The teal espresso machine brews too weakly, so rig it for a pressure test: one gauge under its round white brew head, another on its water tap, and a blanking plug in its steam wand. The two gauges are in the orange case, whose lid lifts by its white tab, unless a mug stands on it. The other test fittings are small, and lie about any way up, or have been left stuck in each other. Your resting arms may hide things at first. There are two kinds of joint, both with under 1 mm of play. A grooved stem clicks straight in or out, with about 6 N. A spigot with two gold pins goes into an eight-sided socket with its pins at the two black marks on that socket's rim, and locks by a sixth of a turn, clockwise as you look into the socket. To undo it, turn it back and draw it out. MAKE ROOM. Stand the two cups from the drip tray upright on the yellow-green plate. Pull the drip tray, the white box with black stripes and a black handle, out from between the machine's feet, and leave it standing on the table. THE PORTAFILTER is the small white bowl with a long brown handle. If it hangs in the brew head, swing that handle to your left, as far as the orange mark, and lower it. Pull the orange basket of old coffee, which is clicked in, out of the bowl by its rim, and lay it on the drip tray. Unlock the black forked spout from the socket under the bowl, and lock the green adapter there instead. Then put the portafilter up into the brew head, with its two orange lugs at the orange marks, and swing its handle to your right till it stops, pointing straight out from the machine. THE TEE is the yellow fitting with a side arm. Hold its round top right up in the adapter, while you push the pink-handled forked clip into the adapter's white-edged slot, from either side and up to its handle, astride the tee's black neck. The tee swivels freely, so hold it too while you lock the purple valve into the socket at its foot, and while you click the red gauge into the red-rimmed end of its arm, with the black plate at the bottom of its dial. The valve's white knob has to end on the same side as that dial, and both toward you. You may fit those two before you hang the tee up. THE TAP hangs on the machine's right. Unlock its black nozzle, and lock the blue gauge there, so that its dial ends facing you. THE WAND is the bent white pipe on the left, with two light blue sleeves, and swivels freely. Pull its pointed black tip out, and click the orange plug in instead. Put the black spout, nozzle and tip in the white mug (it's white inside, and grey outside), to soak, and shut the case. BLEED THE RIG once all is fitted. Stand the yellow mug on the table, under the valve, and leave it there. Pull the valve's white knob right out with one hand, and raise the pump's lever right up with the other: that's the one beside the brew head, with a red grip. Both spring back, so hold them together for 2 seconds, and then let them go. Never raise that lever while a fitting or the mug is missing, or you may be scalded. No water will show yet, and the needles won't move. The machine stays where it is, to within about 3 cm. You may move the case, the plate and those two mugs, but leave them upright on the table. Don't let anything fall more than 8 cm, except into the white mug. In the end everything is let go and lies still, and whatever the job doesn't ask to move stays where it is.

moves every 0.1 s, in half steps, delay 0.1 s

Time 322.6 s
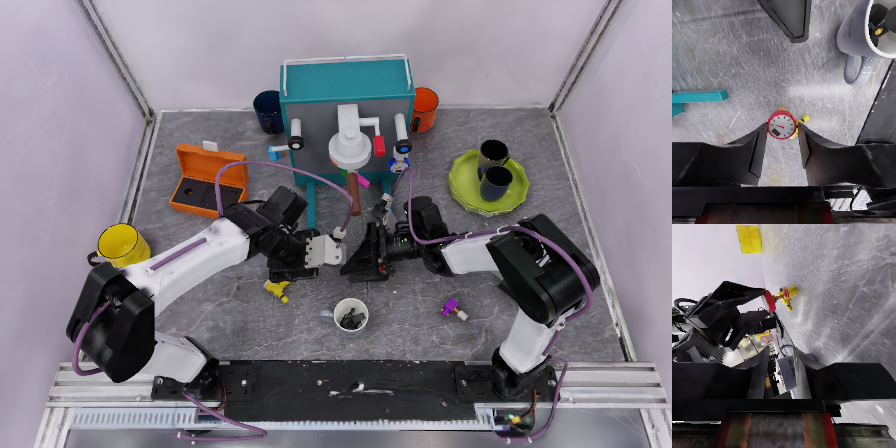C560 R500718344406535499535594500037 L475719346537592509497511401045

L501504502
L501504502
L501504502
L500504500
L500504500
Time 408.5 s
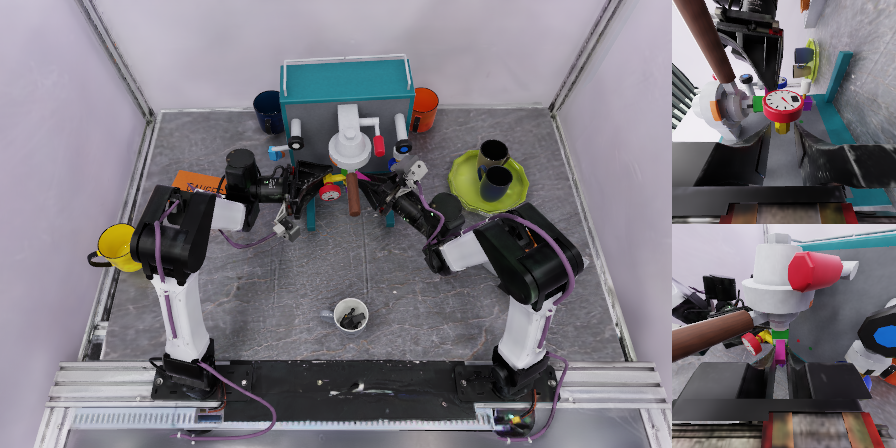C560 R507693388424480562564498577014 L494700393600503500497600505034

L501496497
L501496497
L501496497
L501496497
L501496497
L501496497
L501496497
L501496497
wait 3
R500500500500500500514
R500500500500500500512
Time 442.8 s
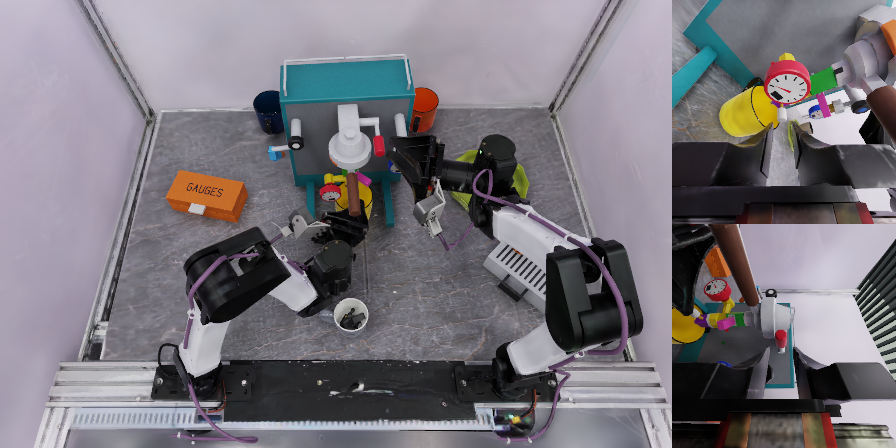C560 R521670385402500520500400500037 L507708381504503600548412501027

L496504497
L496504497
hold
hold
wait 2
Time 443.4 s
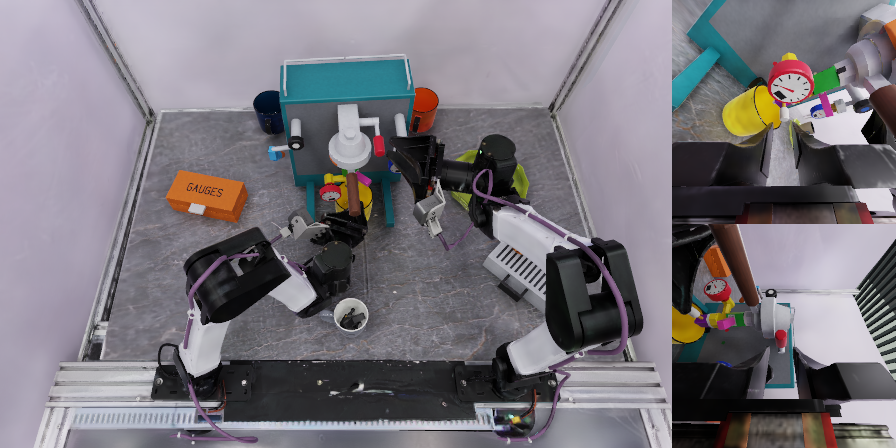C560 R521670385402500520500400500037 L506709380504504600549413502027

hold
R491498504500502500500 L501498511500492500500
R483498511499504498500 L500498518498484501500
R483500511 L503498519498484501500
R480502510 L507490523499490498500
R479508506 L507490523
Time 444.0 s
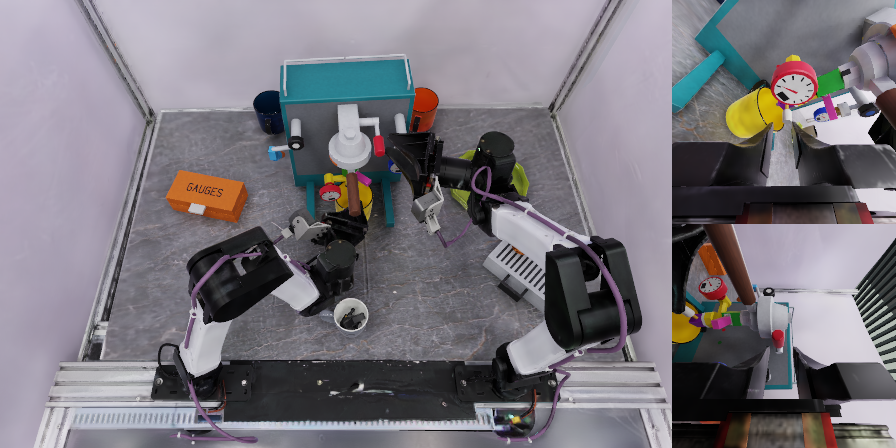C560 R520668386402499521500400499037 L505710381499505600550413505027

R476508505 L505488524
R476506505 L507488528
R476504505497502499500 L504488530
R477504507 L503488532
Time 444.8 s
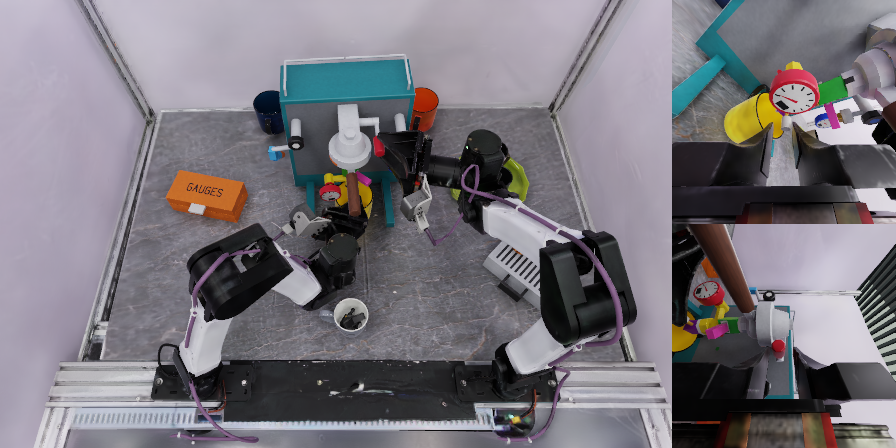C560 R516669387402500520500400499037 L505710384496505600550413506027

R494504501 L510488515
R494504501 L510488515
R494504501 L509490513
R496504500 L504496509
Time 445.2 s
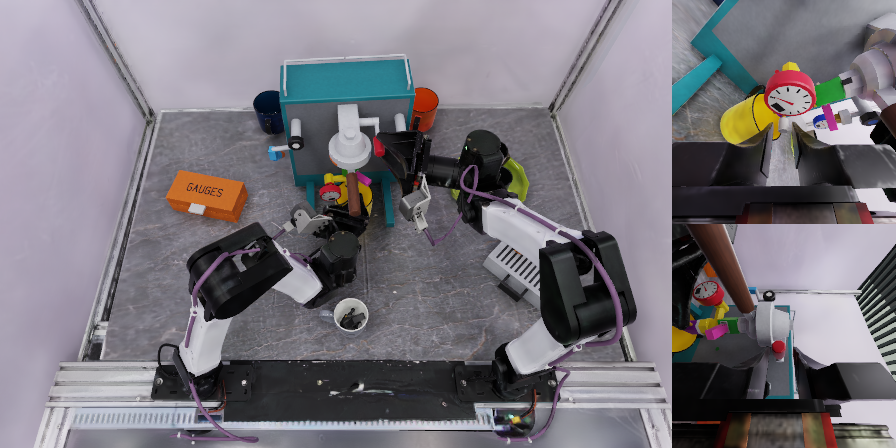C560 R515669387402500521500400499037 L506709386497505600549413506027

hold
hold
hold
hold
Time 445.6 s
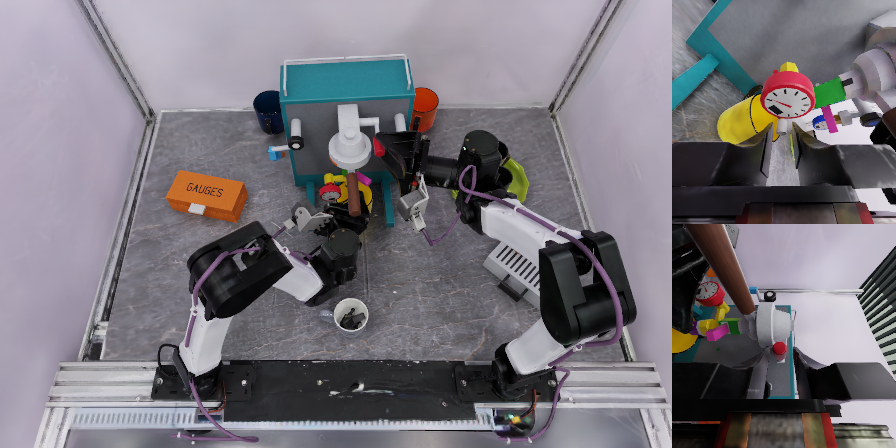C560 R515669387402500522500400500037 L506709386497505600549413506027

L500496500502498499473
L500498500502498499473
L500498500502500499484
L500498500501500497487
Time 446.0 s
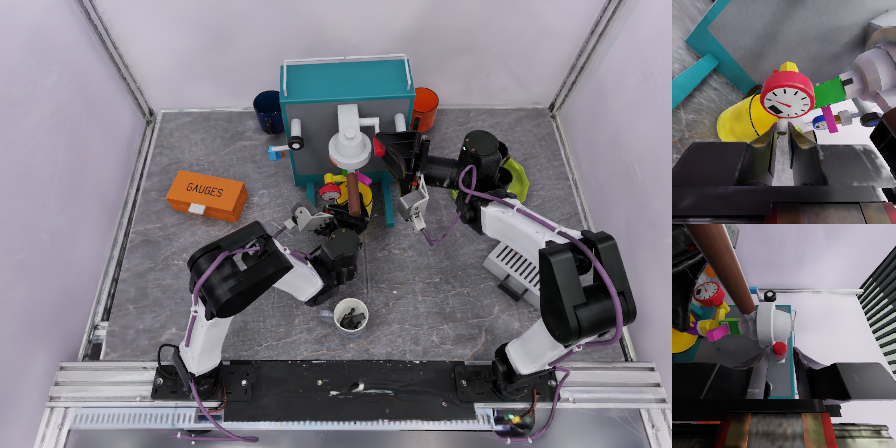C560 R515669387402500522500400500037 L506709386498505600549413506014

L499498498501500497487
L499498498502500499487
hold
hold
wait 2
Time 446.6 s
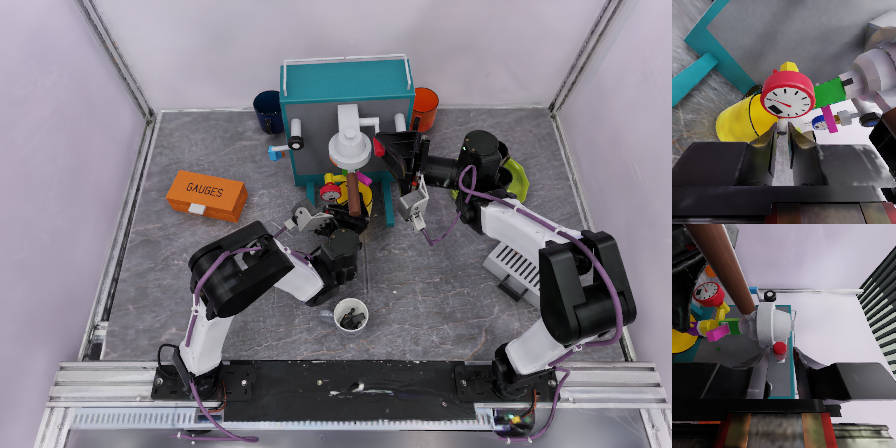C560 R515669387402500522500400500037 L506709387498505600548413505014

R500486500496498500500 L502500495
R502474499491498500500 L504500491500502500490
R501462502473498500500 L507502487
R504456503460500500500 L504504487498502501490
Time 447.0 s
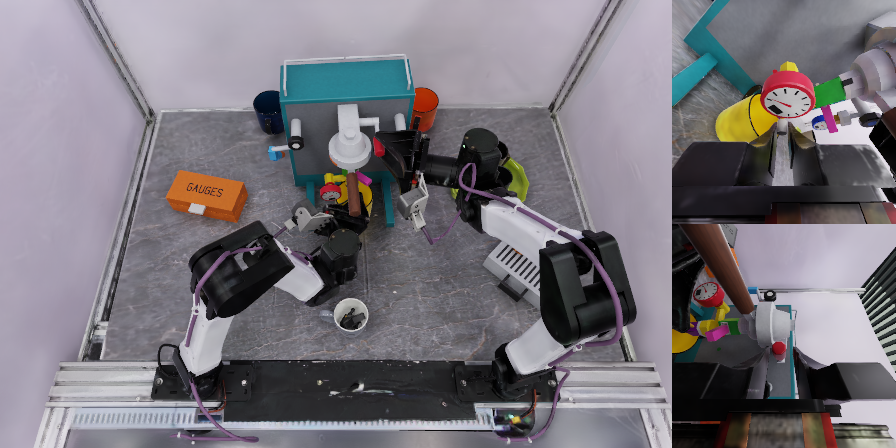C560 R514669388402501522499400502037 L506709387498504600548412505014

R505452502448500499500 L507504483
R507448501444500499500 L509506482498504501490
R508438503446502500500 L508508480
R508436503447502502500 L507510479497504504490
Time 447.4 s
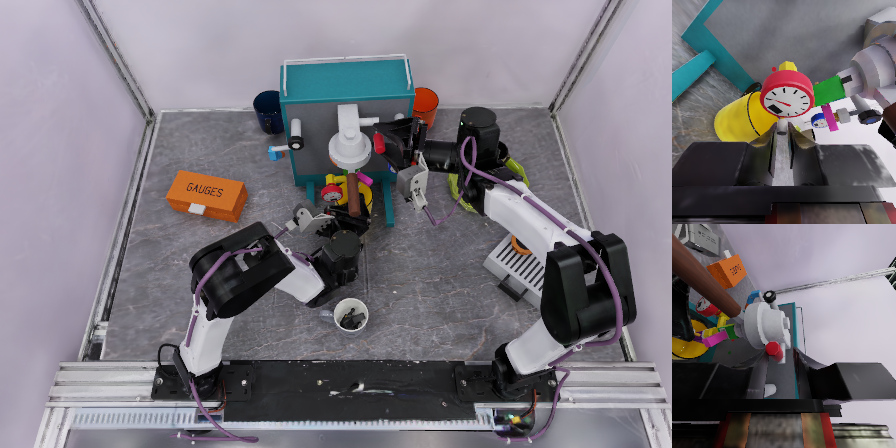C560 R514665390402509520497404527038 L507708386498504600548412505014

R508444507447502502500 L510510475497506504490
R508452512445500503500 L512512474497506504490
R509452518447500502500 L512512474497506504490
R510452520453500504500 L513514473496508504490
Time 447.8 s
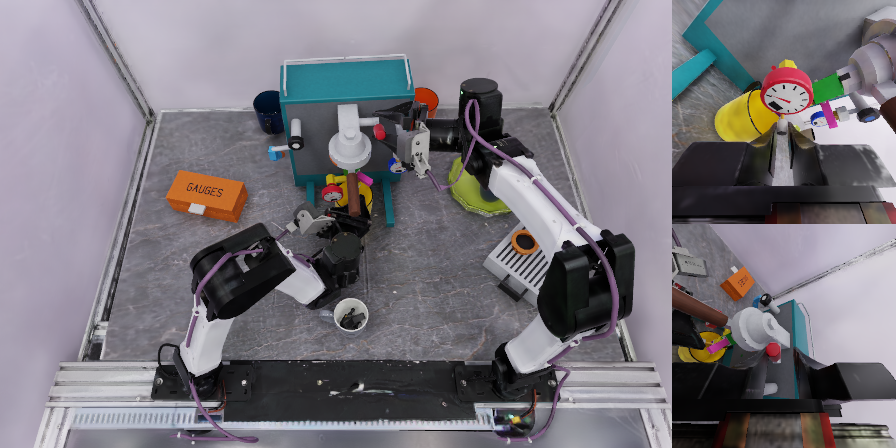C560 R513660392403516519497415553038 L508708385498504600548412505014

R510460515468500503500 L513514476496508504490
R510462515475500504500 L513514478496508504490
R511464517479502504500 L512514479496508504490
R512462519479502504500 L512514479496508504490
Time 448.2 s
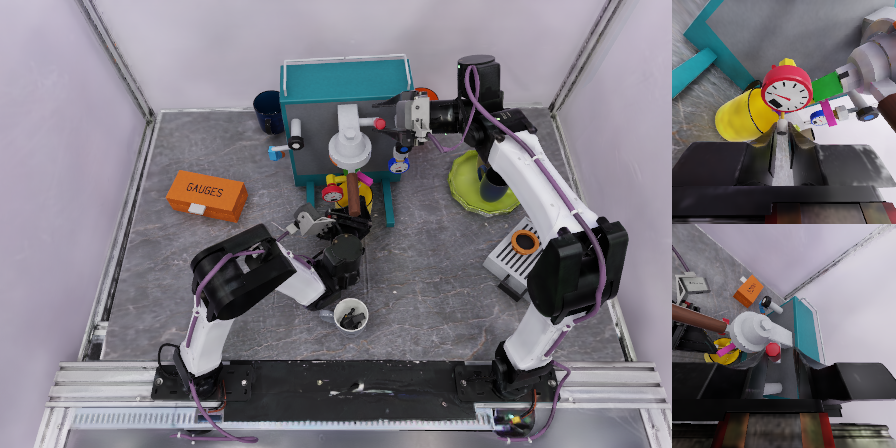C560 R513657395403521515496430571038 L508708384498504600548412505014

R511466517488500504500 L512514479496508504490
R512466519489500505500 L512514479496508504490
R513466521491500504500 L511514481496508506490
R512466523488502504500 L509514487495508507490
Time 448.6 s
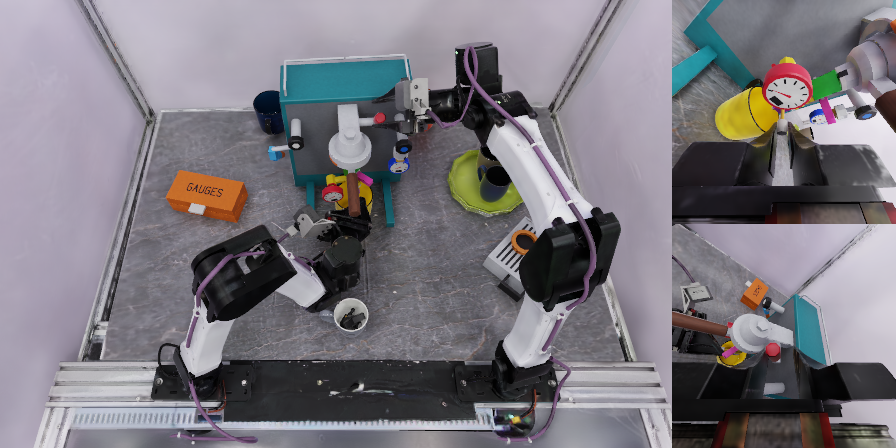C560 R513656396404523512496440580038 L508708383498504600547412504014

R512468523491502504500 L509514491496508509490
R512470519 L509512491496508509490
R512472514507502505500 L512512492496508509490
R512472514512502505500 L510512493495506507490
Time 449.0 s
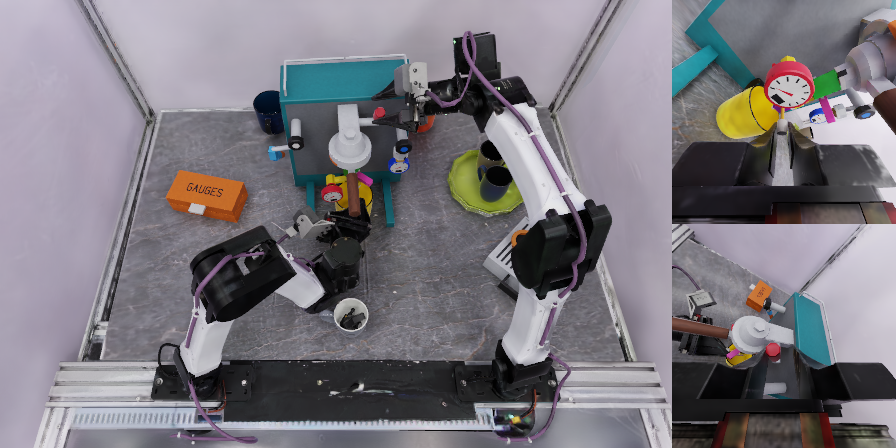C560 R513655398404525510496448585038 L508708382498504600547412504014

R512472514512500505500 L510512493496506506490
R512472514512500505500 L512514492496506506490
R511472513512500505500 L511514495496506506490
R510474511513502504500 L511514495496506506490
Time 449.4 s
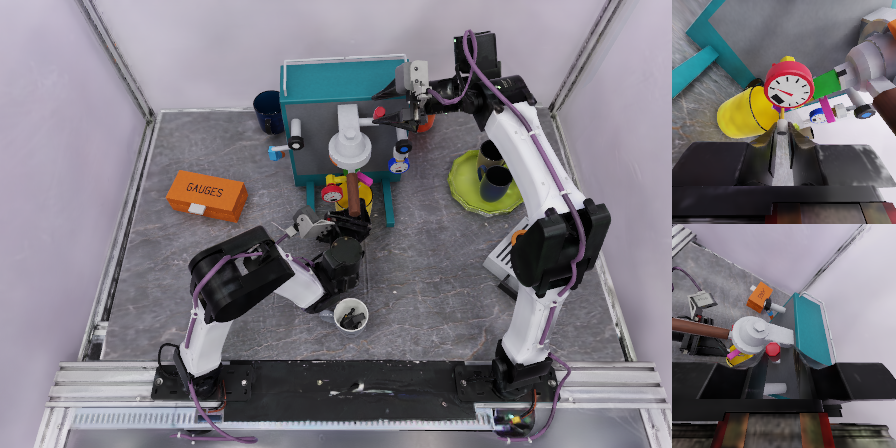C560 R513655398403524509496449586039 L508708382498504600547412505014

R510474511514504502500 L511514495496506506490
R510474511514504502500 L511514495496506506490
R510476511514504502500 L511514495496506506490
R510476511514504502500 L511514495496506506490
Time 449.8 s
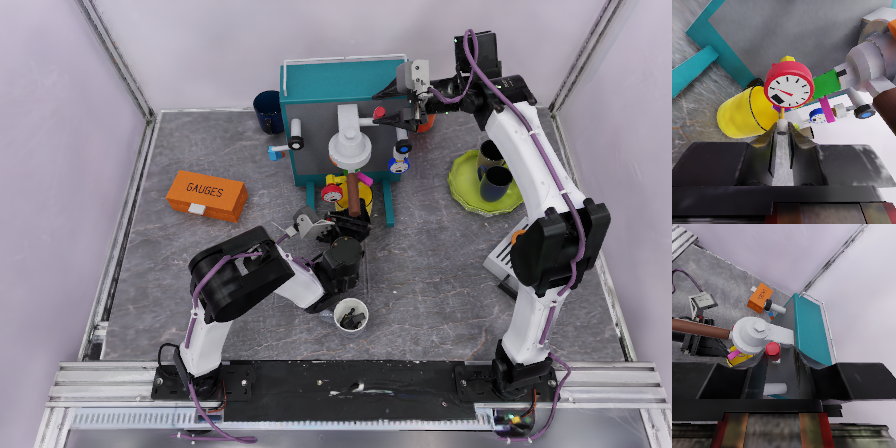C560 R513655398403524509496450586039 L508708382498504600547412505014

R508476512514504502500 L511514495496506506490
R508476512514504502500 L511514495496506506490
R508476512514504502500 L511514495496506506490
R508476512514504502500 L511514495496506506490
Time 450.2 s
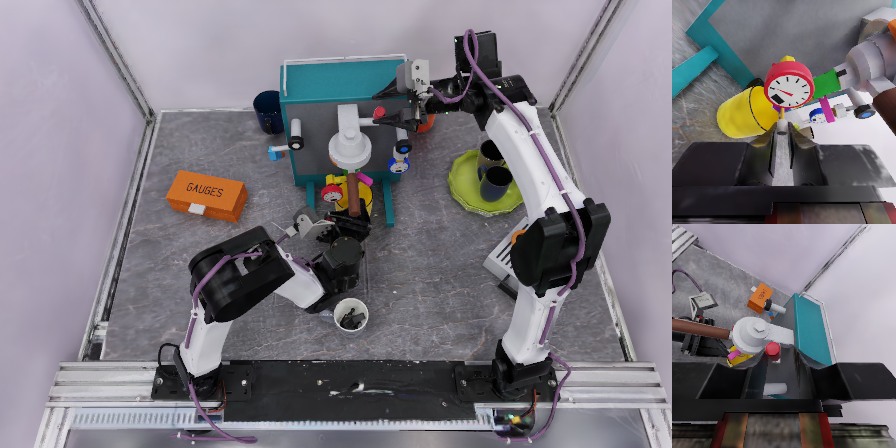C560 R513655398403524509496450586039 L508708382498504600547412505014

R508476512514504502500 L511514495496506506490
R508476512514502502500 L511514495496506506490
R508476512514502502500 L511514495496506506490
R508476512514502502500 L511514495496506506490
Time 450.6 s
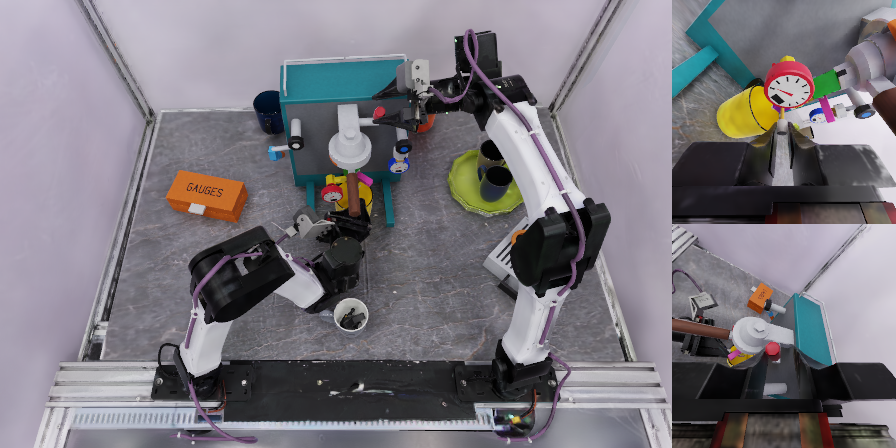C560 R513655398403524509496450586039 L508708382498504600547412505014

R510476511514504502500 L511514495496506506490
R510476511514504502500 L511512495496506506490
R508476512514502502500 L511514495496506506490
R508476512514502502500 L511514495496506506490
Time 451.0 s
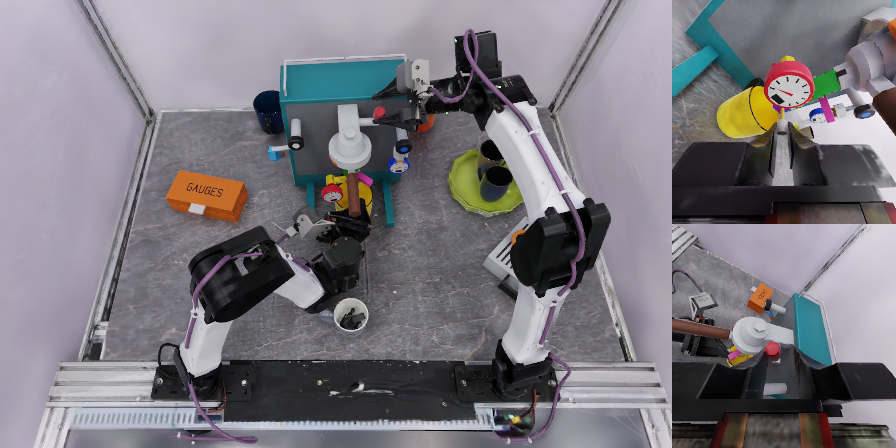C560 R513655398403524509496450586039 L508708382499504600547412505014

R507476510514502502500 L511514495496506506490
R508476512514504502500 L511514495496506506490
R508476512514504502500 L511514495496506506490
R508476512514504502500 L511514495496506506490
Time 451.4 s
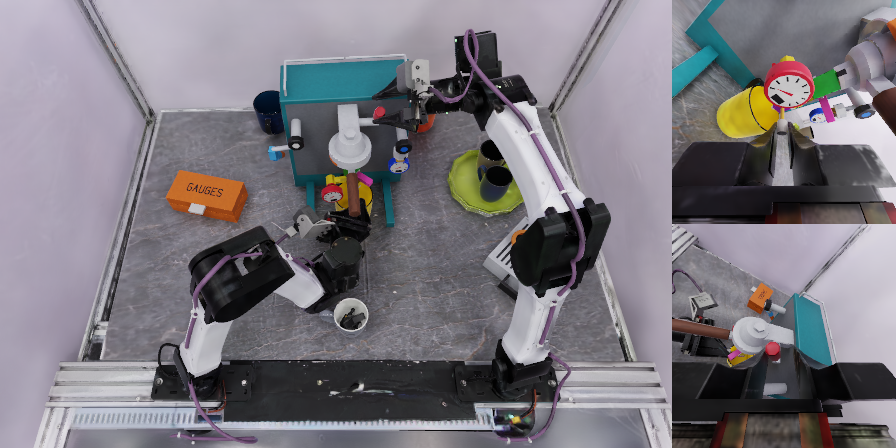C560 R513655398403524509496450586039 L508708382499504600547412505014

R508476512514504502500 L511514495496506506490
R508476512514504502500 L511514495496506506490
R508476512514504502500 L511514495496506506490
R508476512514504502500 L511514495496506506490
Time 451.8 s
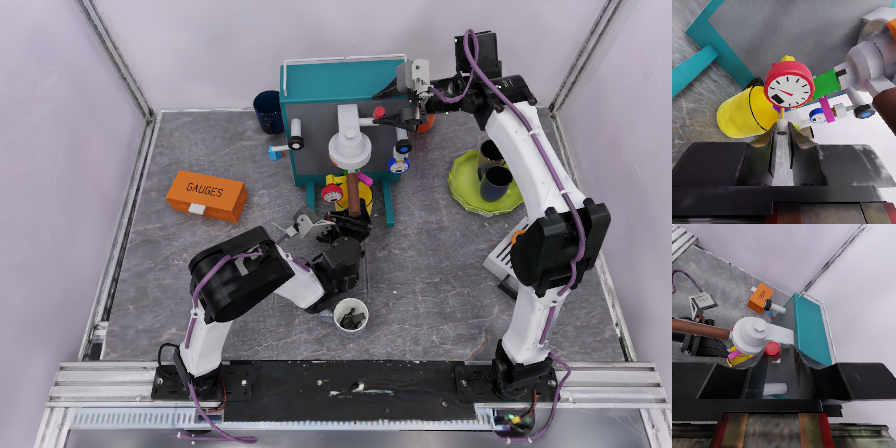C560 R513655398403524509496450586039 L508708382499504600547412505014

R507476510514504502500 L511514495496506506490
R508476512514504502500 L511514495496506506490
R508476512514504502500 L511514495496506506490
R507476510514502502500 L511514495496506506490
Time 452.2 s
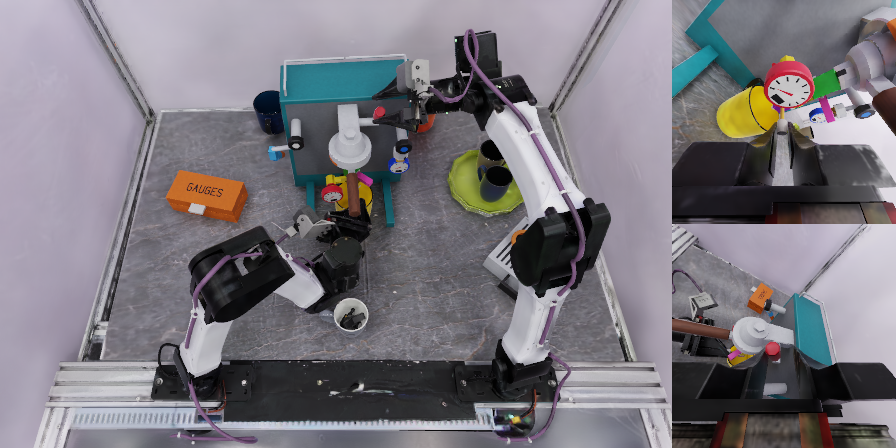C560 R513655398403524509496450586039 L508708382499504600547412505014

R504476503530500503500 L511514495496506506490
R499478494547498505500 L511514495496506506490
R499484485564498506500 L511514495496506506490
R500488478573500504500 L511514495496506506490
R499494476572502502500 L511514495496506506490
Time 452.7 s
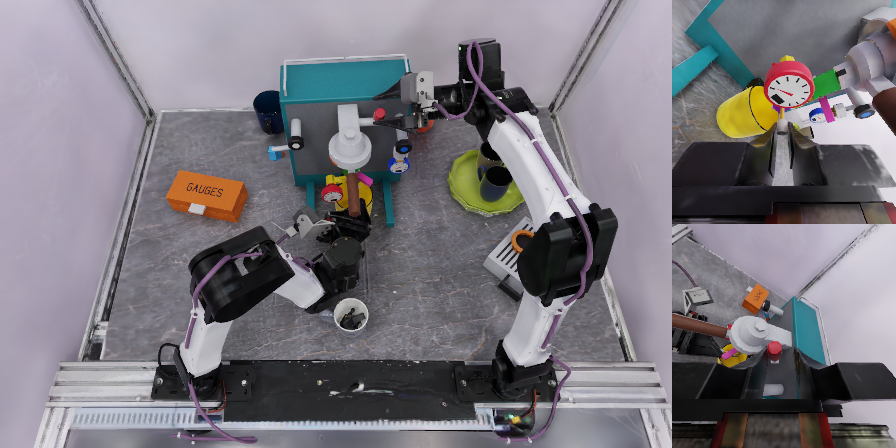C560 R514655397402519510496438578039 L508708382499504600547412505014

R496498475570504501500 L511514495496506506490
R495502476570504501500 L508512498496506506490
R494506474568504502500 L505512502498504505490
R492510475567504500500 L503510505498504505490
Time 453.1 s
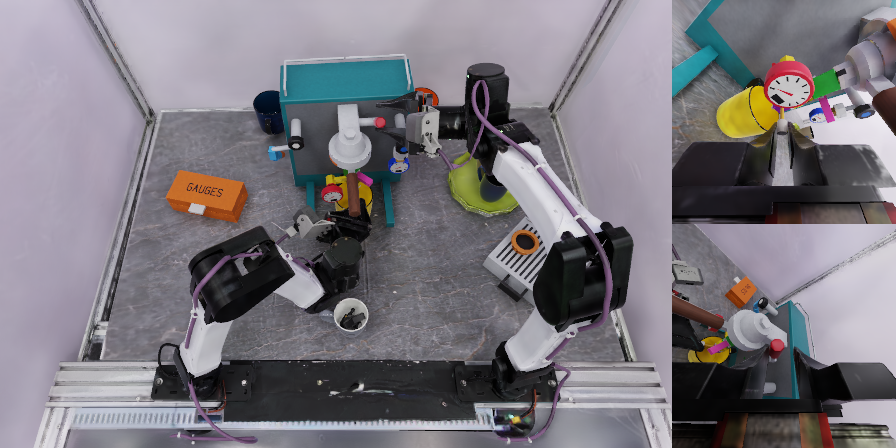C560 R515657393402512515498417556039 L508708382499504600547412505014

R490512476565504501500 L500510509498502505490
R490514476565506501500 L497508513
R490518476565506501500 L495508516498500505490
R489526479558506500500 L494506519
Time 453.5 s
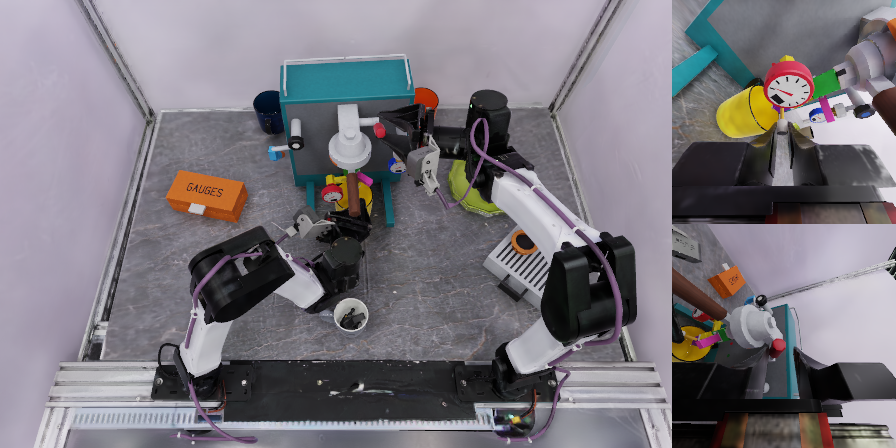C560 R515660390402505517500404529039 L508708382499504600547412504014

R490530480549506500500 L491506522
R490526485538506499500 L491506522500498504490
R489528487524506499500 L489506523
R488530490514506497500 L488504521500494504490
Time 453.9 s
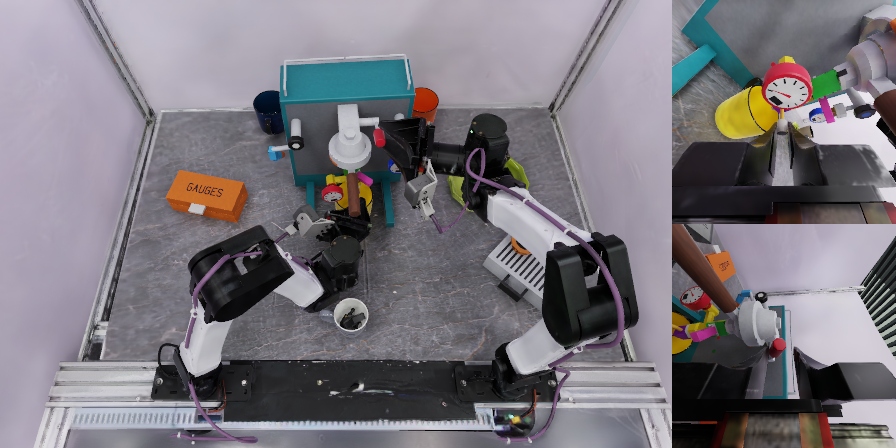C560 R516663388402500518501400507039 L508708383500504600547412504014

R487534491508504498500 L487504522500494504490
R487540493505504497500 L487504522500494504490
R486546494 L486504525500494504490
R486546494 L486504525500494504490
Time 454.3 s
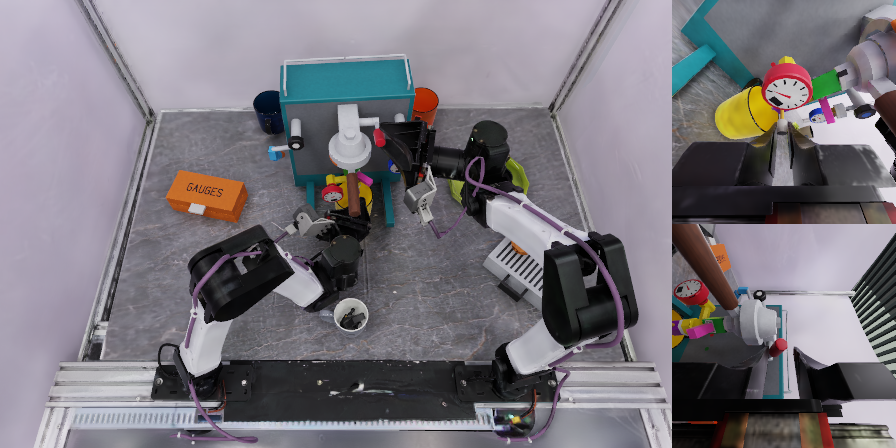C560 R516663388402498519502400497039 L508708383500505600547412504014

R486546494493504495500 L483502529500492504490
R485548496488504495500 L481502530499490503490
R485546496487504496500 L481502530499490503490
R485546496487504496500 L480502528500490504490
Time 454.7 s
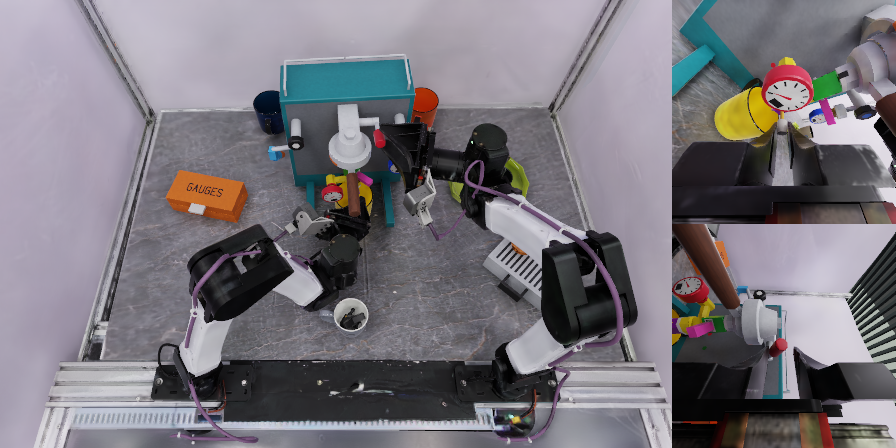C560 R516664388402497519502400495039 L508708384501505600547412504014

R485546496487504496500 L482502527500490504490
R485546496487504496500 L482502527500490504490
R487546496487504496500 L482502527500490504490
R488544499487504496500 L482502527500490504490
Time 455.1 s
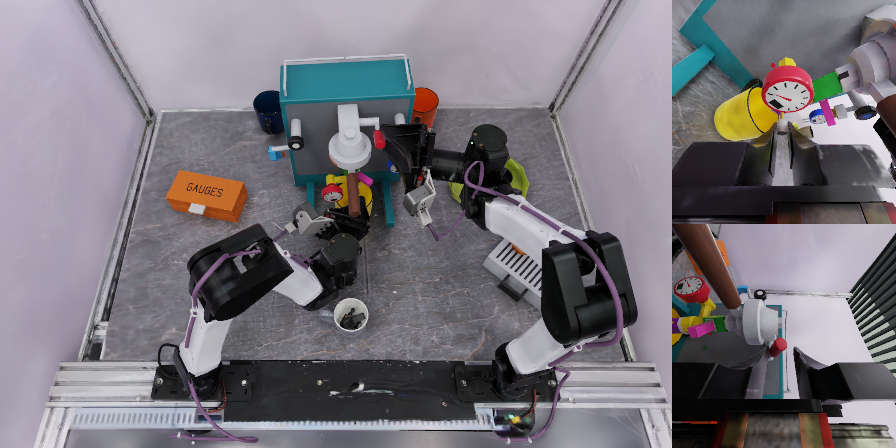C560 R516665388402497520502400495039 L508708384501505600547412504014

R489536496488502495500 L486502521501492502490
R491526496489498496500 L489502514501492502490
R493520495492496497500 L491500509502494499490
R497516495490496498500 L494502505
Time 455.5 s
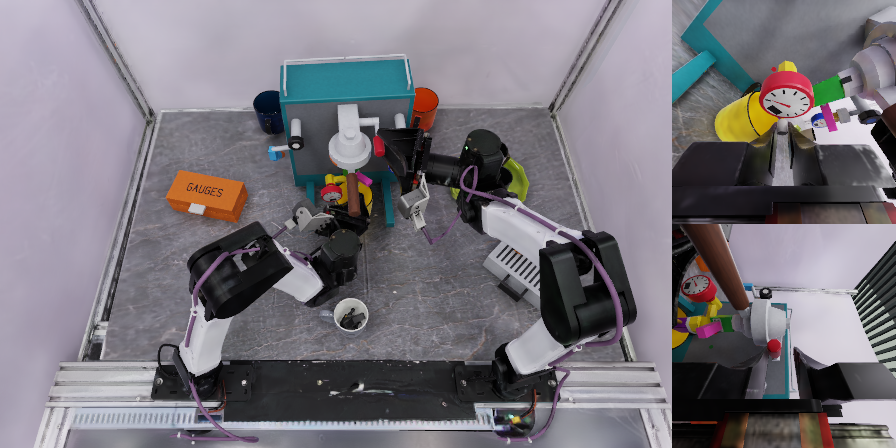C560 R515667388403499523500400496039 L507708386499505600548413505014

R498516496490496498500 L493502504
R498514496492496497500 L493502504
R498510496493496499500 L492500502
R498506496 L494500501
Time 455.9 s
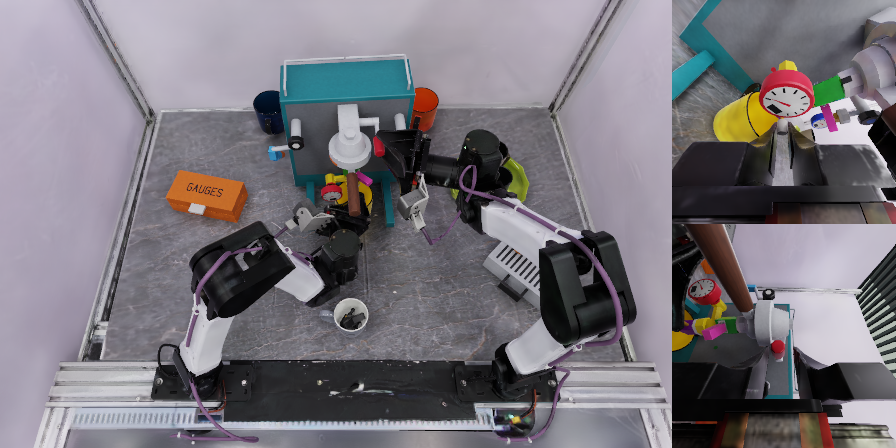C560 R515669388403500522499400499039 L507708386499504600548412504014

R500500496 L496500500
R500498496
R500498496
R501498497
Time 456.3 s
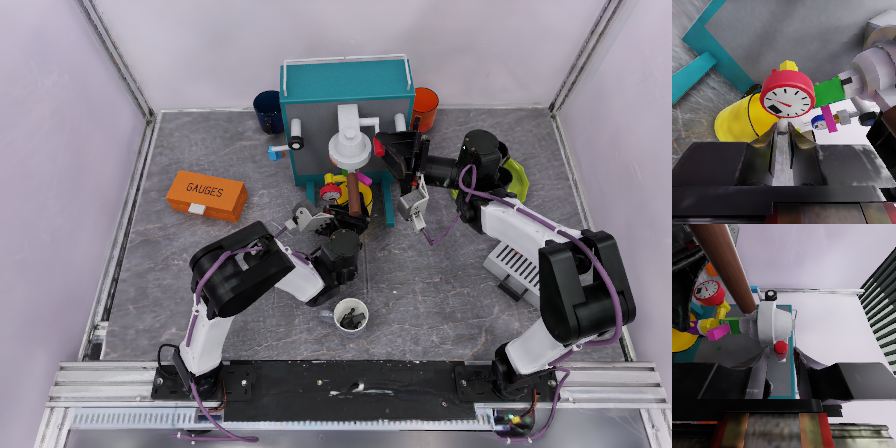C560 R515670388402501522499400500039 L507708386498504600548412505014

hold
hold
hold
L500500500500500500514
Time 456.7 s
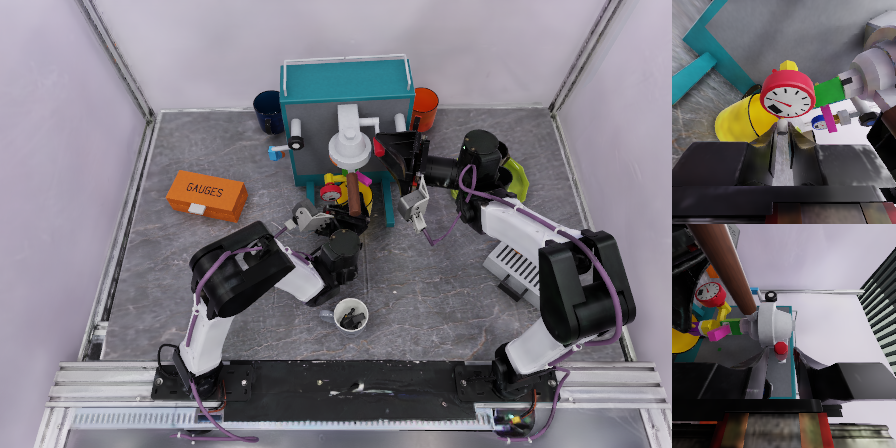C560 R515670387402501521499400501039 L507708386498504600548412505014

R501496502 L500500500500500500514
R500496500 L500500500500500500513
R500494500 L500494500
R500496500 L500492500
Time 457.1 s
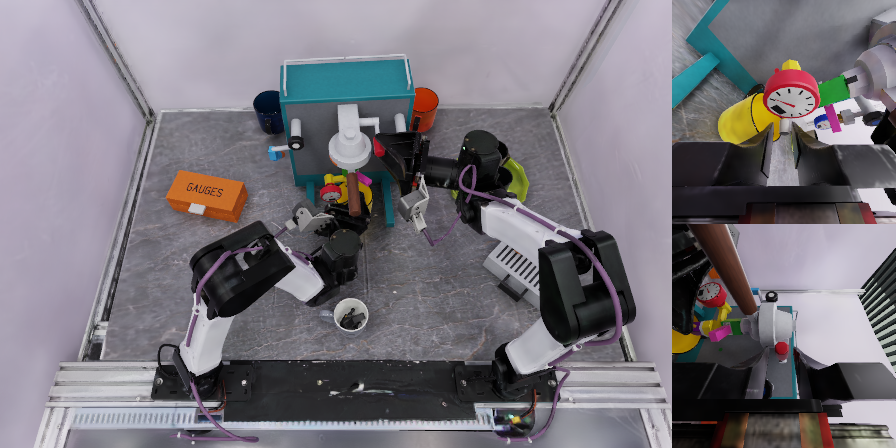C560 R515670387402501521499400501039 L507709386497505600549413506026

R501496502 L500492500
R501494502 L500492500
R500496500 L500494500
R500496500 L500494500
R500496500 L500494500
L500494500
L502496499
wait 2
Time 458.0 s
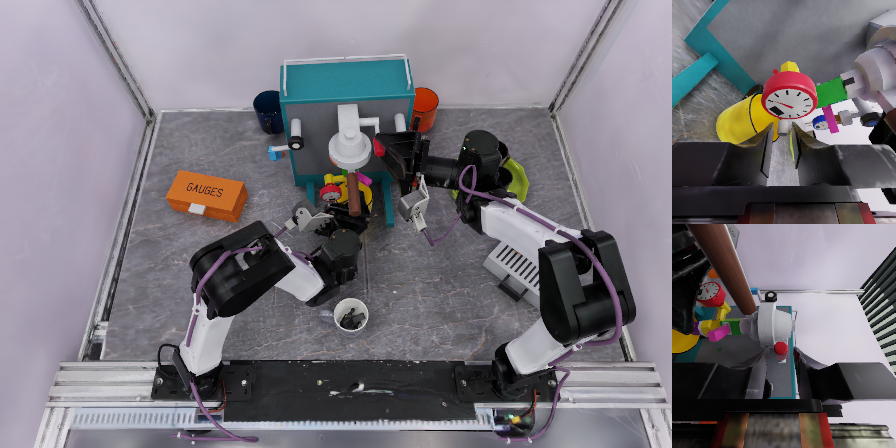C560 R515670387402501521500400501039 L507709387497504600548413505026

hold
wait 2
R521498492502498499500 L499502489
R540500482502494499500 L499502480500498500500
R560500477 L501502470
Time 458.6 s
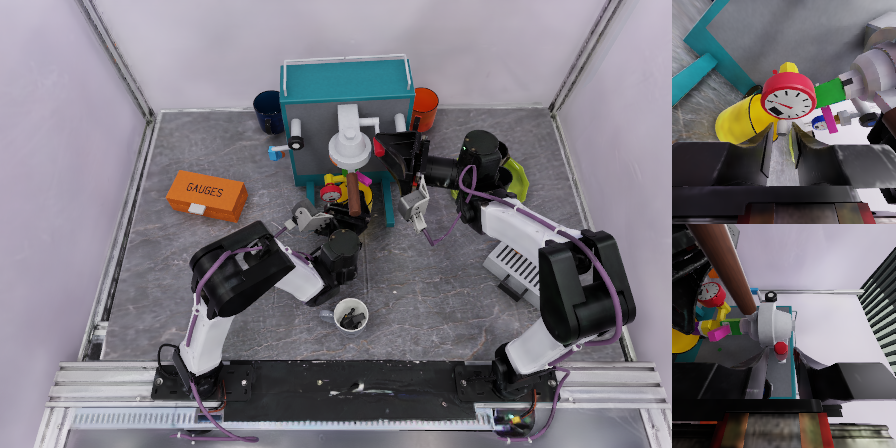C560 R515670387402501521500400501039 L507709387497504600548412505026

R573496472 L502498468
R563490473504496500500 L506498463500498500500
R550494475 L505496462
R526498480502496499500 L501488457498498501500
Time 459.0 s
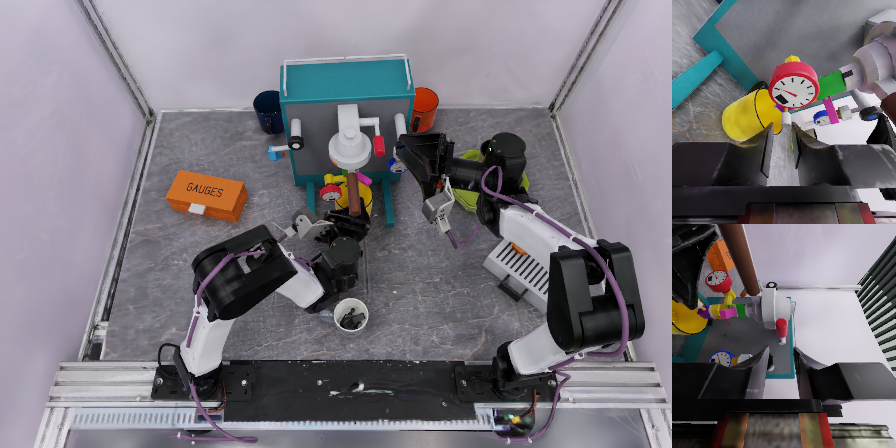C560 R526670386402500522500400501039 L506710383497504600549413505026

R512500487 L500478451
R504500489 L502470454
R502500490 L505458462500500496500
R502500490 L504462476502498495500
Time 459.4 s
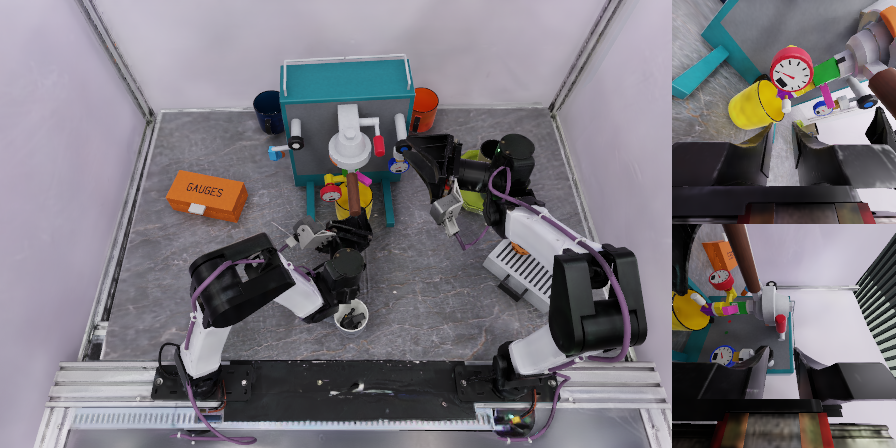C560 R529669385402500521500400500039 L507709376497505600551414506026

R503500492 L497476486
R503500492 L496486491
R501502493 L496488493
R502504495 L498488492
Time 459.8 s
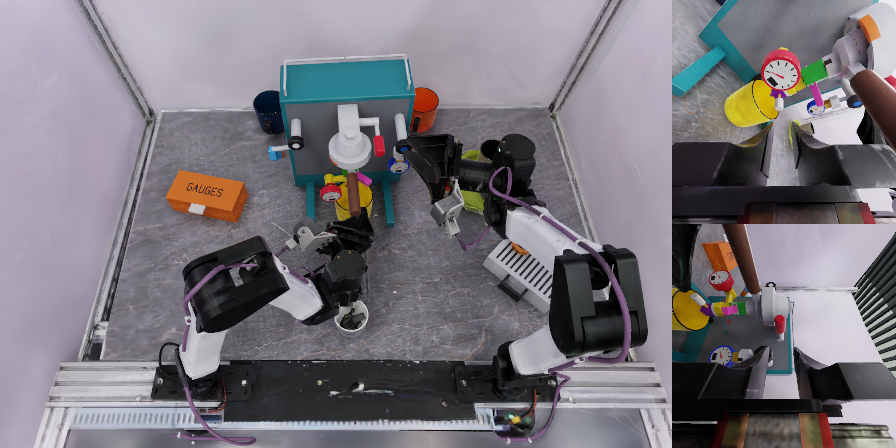C560 R529669385402500521500400499039 L508707375497504600550413505026

R501506497 L499488494
R500506500 L499488494
L500488496
L499492498
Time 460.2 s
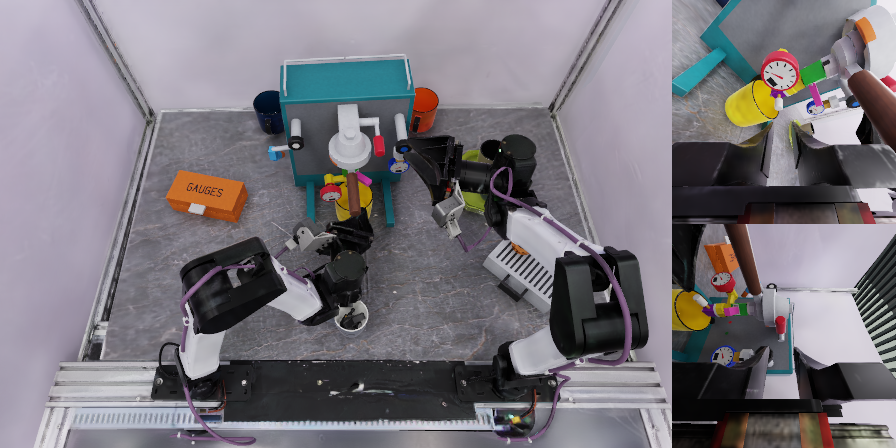C560 R529669384402500520500400499039 L507706374496505600550413506026

hold
hold
hold
hold
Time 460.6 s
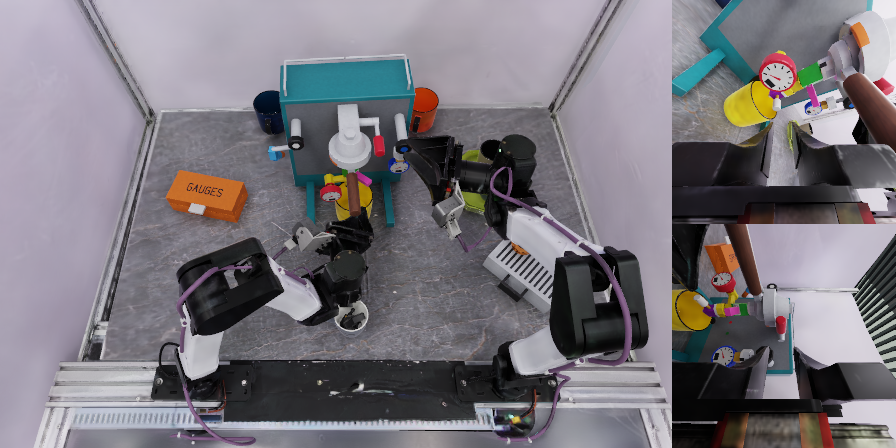C560 R529669384402500520500400500039 L507705374496505600549413506026

hold
hold
hold
hold
